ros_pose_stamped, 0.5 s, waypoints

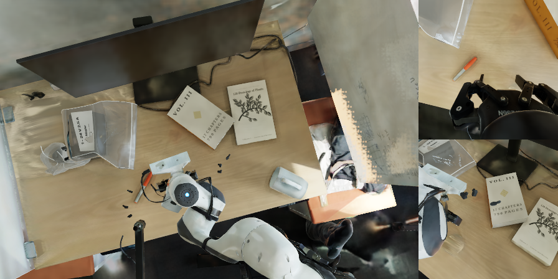R 602 309 57, 14 18 -97, 23 -96 -15, 88. Camera 617 168 1408, 9 0 -100, -11 -99 -1
pose: {position: {x: 0.6020, y: 0.3087, z: 0.0569}, orientation: {x: -0.987, y: -0.109, z: -0.082, w: 0.083}}
gripper: {position: 0.0876}

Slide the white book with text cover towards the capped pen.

pose: {position: {x: 0.6349, y: 0.1945, z: 0.0903}, orientation: {x: -0.877, y: -0.389, z: -0.213, w: -0.183}}
gripper: {position: 0.0877}
